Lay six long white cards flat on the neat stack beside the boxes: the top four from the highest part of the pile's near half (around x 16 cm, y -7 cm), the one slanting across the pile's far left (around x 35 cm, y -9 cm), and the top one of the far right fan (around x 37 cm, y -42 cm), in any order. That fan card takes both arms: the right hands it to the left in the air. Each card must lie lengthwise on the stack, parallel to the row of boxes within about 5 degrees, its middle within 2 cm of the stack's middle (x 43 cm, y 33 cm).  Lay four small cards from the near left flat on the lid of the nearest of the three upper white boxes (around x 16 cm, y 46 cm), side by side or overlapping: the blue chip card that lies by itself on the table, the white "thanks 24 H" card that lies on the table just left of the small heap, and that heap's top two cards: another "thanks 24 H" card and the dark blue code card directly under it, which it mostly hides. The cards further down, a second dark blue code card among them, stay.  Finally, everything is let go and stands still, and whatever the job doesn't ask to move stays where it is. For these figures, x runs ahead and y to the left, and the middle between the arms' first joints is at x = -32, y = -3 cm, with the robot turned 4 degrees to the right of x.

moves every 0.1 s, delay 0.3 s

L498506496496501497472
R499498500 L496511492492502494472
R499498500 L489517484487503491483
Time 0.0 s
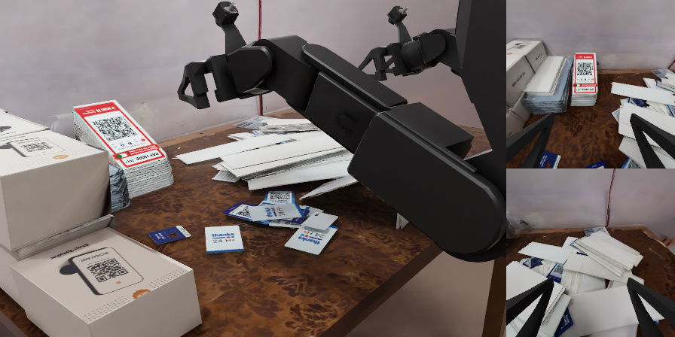C519 R564545533436539566573502569099e652553455 L480540455436536568572497569099e552553364

L483522479482503489500
L480527476479503488500
L481529477479504487500
L481530476479504487500
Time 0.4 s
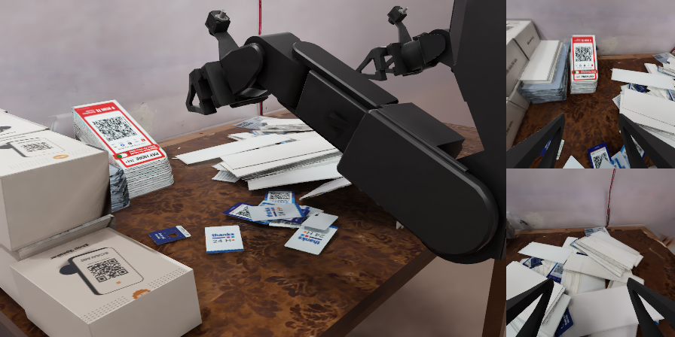C519 R564545533436539566573502569099e652553455 L479547450446556563575499566070e546551361

L480531475479503486500
L480532475478503486500
L481532475478504486500
L483532476478504485500e455476492
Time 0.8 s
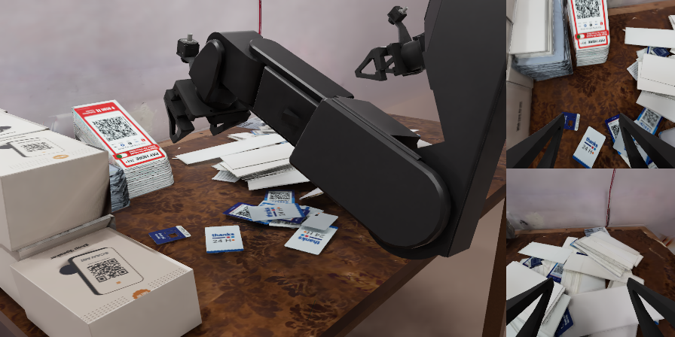C519 R564545533436539566573502569099e652553455 L474559441465582545580501560070e533547358

L484533476478504485500e450470491
L484534478478504488500
L488536483481503488500
L496532491485503490500e465474505
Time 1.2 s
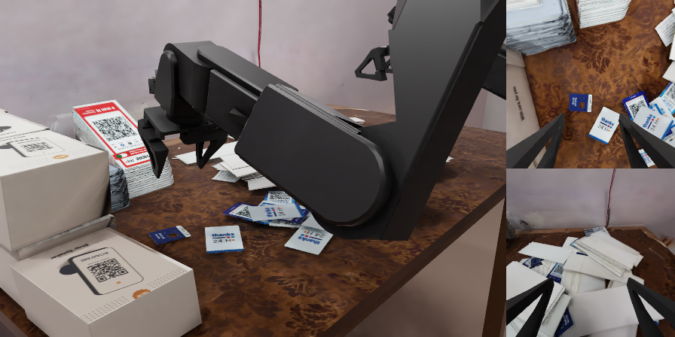C519 R564545533436539566573502569099e652553455 L469570432486597521584501554070e518540356

L496525491488501495500e475481506
L496513494494500498500
L498506497
L498501498
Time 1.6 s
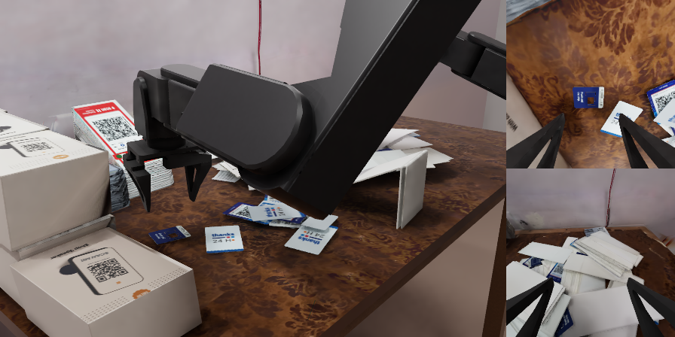C519 R564545533436539566573502569099e652553455 L467581428499600502586500550070e505530356

L498500499
L498500499
L498500499
hold
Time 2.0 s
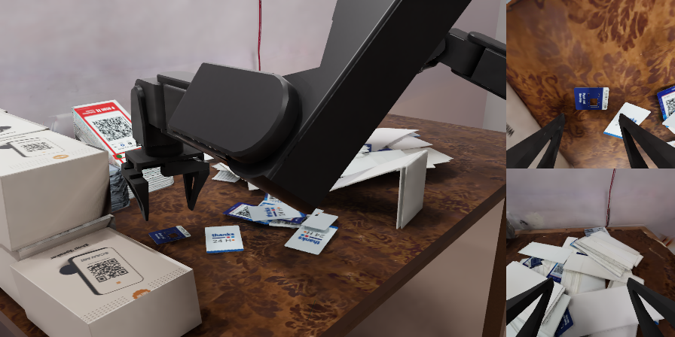C519 R564545533436539566573502569099e652553455 L467583428500600501586500551070e503529357

hold
hold
hold
hold
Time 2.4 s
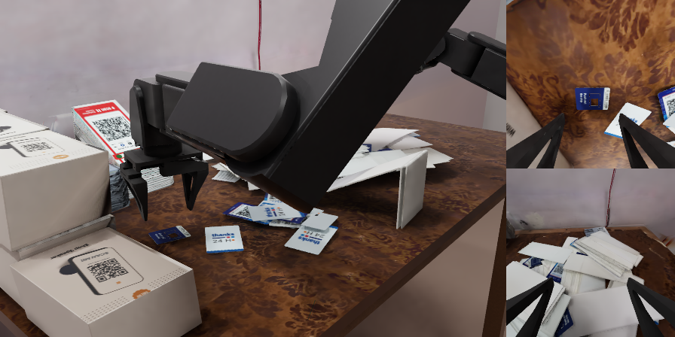C519 R564545533436539566573502569099e652553455 L467583428500600500586500551070e503528357

L500508501
L500516502
L502520501
L504519503e493494505
L504515505e490492504
L501510499
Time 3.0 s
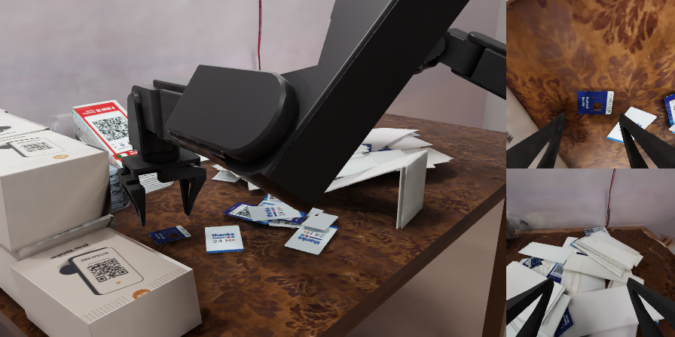C519 R564545533436539566573502569099e652553455 L466587427500600500586500552070e502528357

L496508496
L499509498
L501506500e495496502
L501504500e495496501
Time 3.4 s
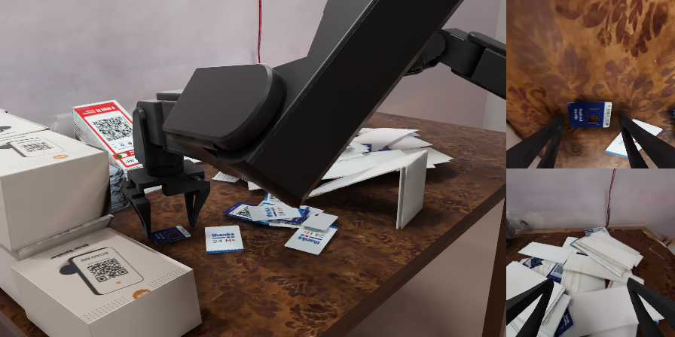C519 R564545533436539566573502569099e652553455 L467591429500600501586499551070e500526358

L502504499
L503504499
L503504500
L503504499
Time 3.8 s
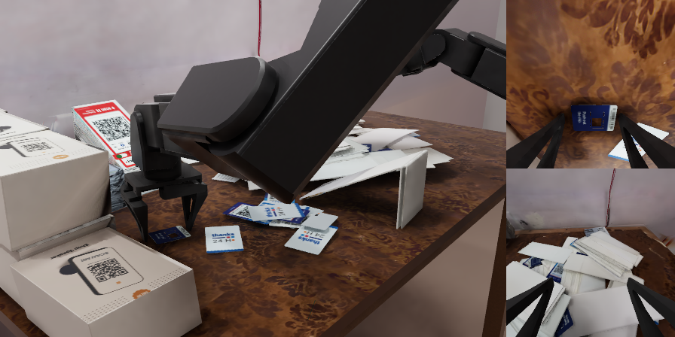C519 R564545533436539566573502569099e652553455 L466592429500600501586500551070e499525358

L503504499499500499476
L502503500499500500476
L503501502500500500486
L504501502500501499493
L504501502500501499493
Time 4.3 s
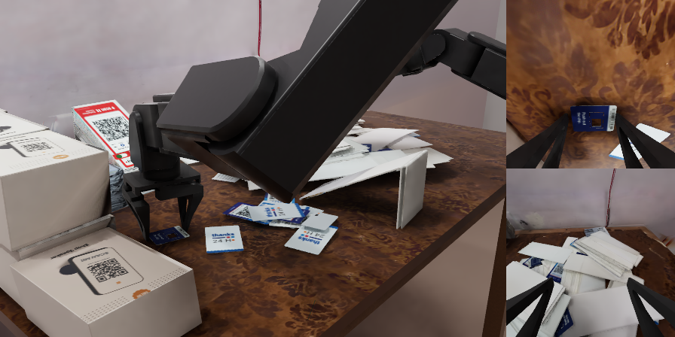C519 R564545533436539566573502569099e652553455 L465592428500600500586500552054e499525359

L504501503500500500493
L504501503
L504501503
L504501502
L504501502
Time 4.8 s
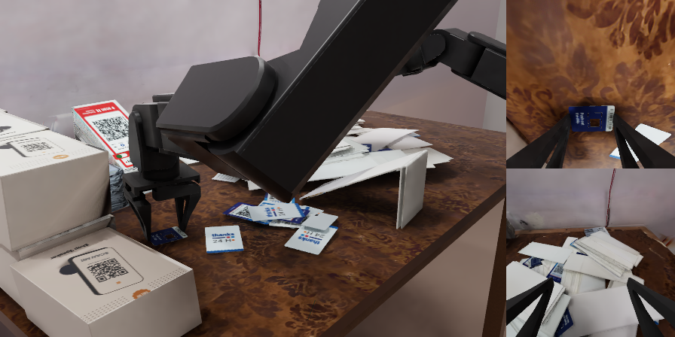C519 R564545533436539566573502569099e652553455 L465592428499600500585501552054e499525359

L504501502
L504501502
L504501502
L504501502
L504501502
L504501502
L504501502
L504501502
L504501502
L504494502
L504488502
L501476502
L495465500e485480489
L487446499503501502490e478469484
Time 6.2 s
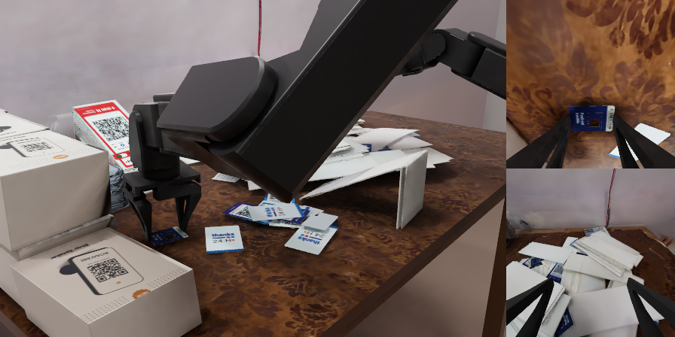C519 R564545533436539566573502569099e652553455 L467591428501600498586500552054e498524358

L477432492500502505490
L469423503504500505490
L469425509505500504490e465442494
L459429503502501506490e464434498
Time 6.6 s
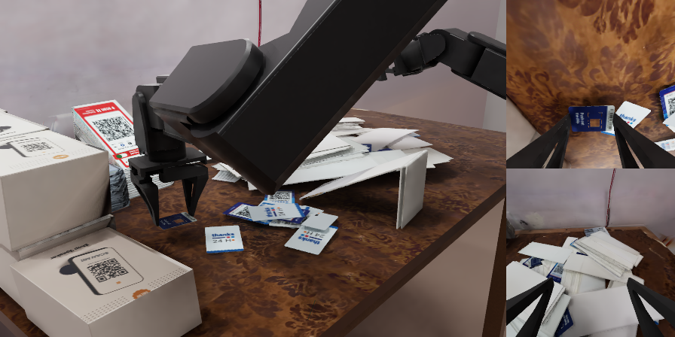C519 R564545533436539566573502569099e652553455 L467578426503600496586500551054e493516356

L453434498501501506490
L450447491502499504490
L444457482501497503490
L437470465500495502490e491462491
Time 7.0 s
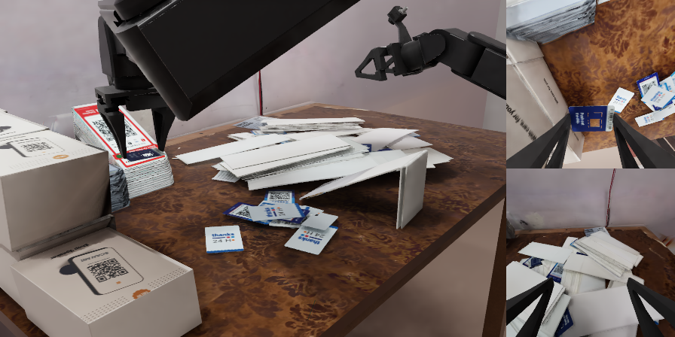C519 R564545533436539566573502569099e652553455 L455552430501600501587499549054e483499355

L432477457500495502490
L438485454499494501490
L447489460500493501490
L462490470500495501490e495478501
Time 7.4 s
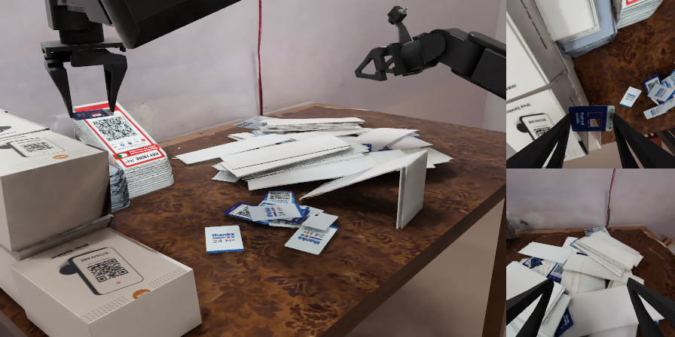C519 R564545533436539566573502569099e652553455 L434541421499600503589500546054e478485355

L471490477500495501490e495478501
L482491483499497501490
L489493488501496501490
L494493492
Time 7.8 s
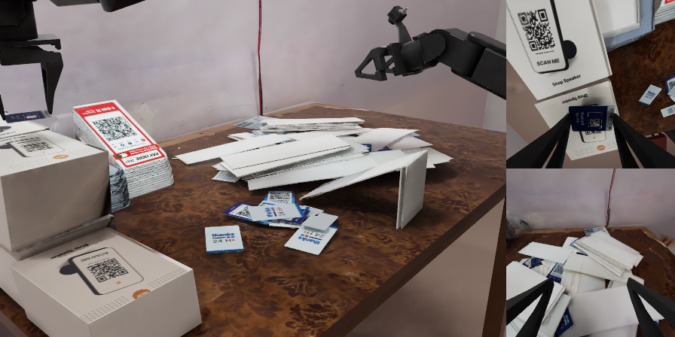C519 R564545533436539566573502569099e652553455 L422540413499600502587500549054e477480356

L495493493
L496493493
L496493493
L496493494
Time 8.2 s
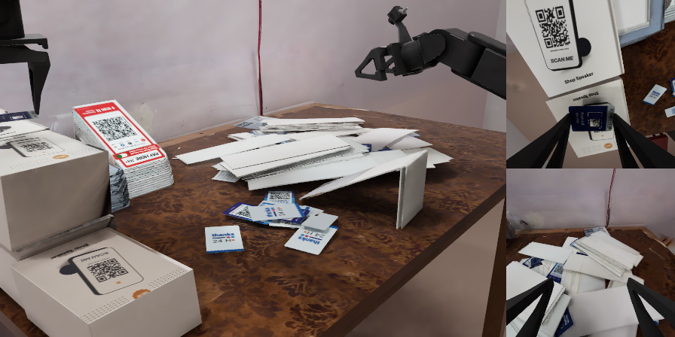C519 R564545533436539566573502569099e652553455 L421540413499600502587500550054e476478356

L498495498
L499496502
L499497502
L499498502
